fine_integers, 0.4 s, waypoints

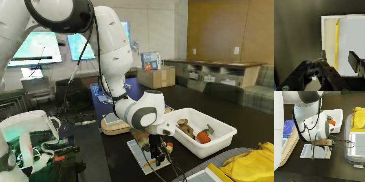R 548 6 34, -1 0 -100, 2 100 0, 45. Camera 299 -452 546, 34 89 -29, 92 -38 -7
54780,644,3435,-290,-31344,68,4545

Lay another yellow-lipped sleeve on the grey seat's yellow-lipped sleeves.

55068,428,3145,284,-31352,75,4558
